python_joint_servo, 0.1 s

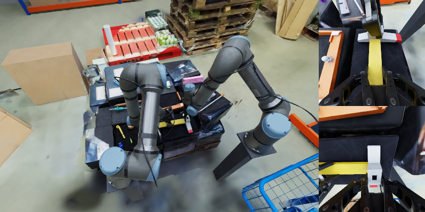R joints -46 -142 -116 -25 105 44, 374 -128 33, -31 2 -95, -2 -100 -1, 38. L joints -108 -152 -122 15 64 69, 389 10 16, 1 -49 -87, -100 -2 0, 45. Camera -264 245 1146, 59 -12 -79, -22 -98 -1
right.servo_j([-0.798, -2.473, -2.026, -0.437, 1.829, 0.764])
right.gripper.move(0.038)
left.servo_j([-1.877, -2.659, -2.127, 0.253, 1.110, 1.197])
left.gripper.move(0.045)

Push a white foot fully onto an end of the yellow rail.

right.servo_j([-0.798, -2.476, -2.028, -0.437, 1.824, 0.765])
right.gripper.move(0.052)
left.servo_j([-1.877, -2.659, -2.127, 0.253, 1.110, 1.198])
left.gripper.move(0.060)
